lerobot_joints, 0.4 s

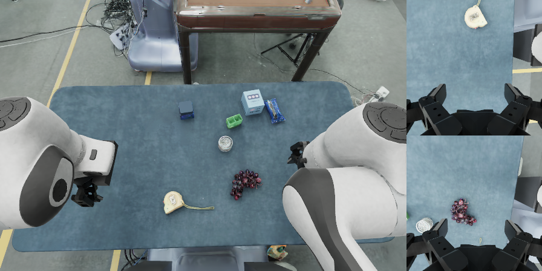R joints 2 -41 4 -155 2 115 45, 330 -217 300, 1 -1 -100, -100 -7 -1, 85. L joints 3 -40 4 -154 3 112 50, 320 295 296, -5 1 -100, -100 1 5, 85. Camera 193 28 871, 41 0 -91, 1 -100 0
{"right_j1.pos": 2.2, "right_j2.pos": -40.8, "right_j3.pos": 4.0, "right_j4.pos": -154.7, "right_j5.pos": 2.1, "right_j6.pos": 114.5, "right_j7.pos": 45.1, "right_grip.pos": 100, "left_j1.pos": 3.3, "left_j2.pos": -39.5, "left_j3.pos": 3.5, "left_j4.pos": -153.8, "left_j5.pos": 3.3, "left_j6.pos": 111.6, "left_j7.pos": 50.4, "left_grip.pos": 100}

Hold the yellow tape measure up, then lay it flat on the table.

{"right_j1.pos": 10.5, "right_j2.pos": -33.5, "right_j3.pos": 12.2, "right_j4.pos": -156.9, "right_j5.pos": 7.5, "right_j6.pos": 124.2, "right_j7.pos": 49.0, "right_grip.pos": 100, "left_j1.pos": 7.0, "left_j2.pos": -37.9, "left_j3.pos": 9.4, "left_j4.pos": -152.4, "left_j5.pos": 7.5, "left_j6.pos": 112.2, "left_j7.pos": 57.2, "left_grip.pos": 100}
